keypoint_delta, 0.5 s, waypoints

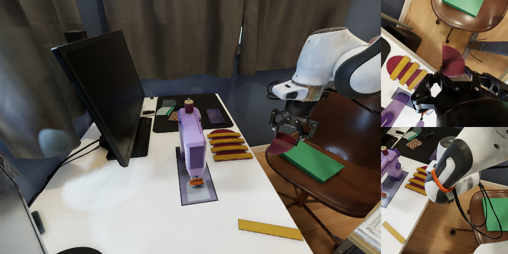R 339 379 480, -2 100 0, 75 2 -66, 70. Camera 460, -1 55 83, 100 2 0

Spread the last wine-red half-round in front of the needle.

R429487455497502466513499533
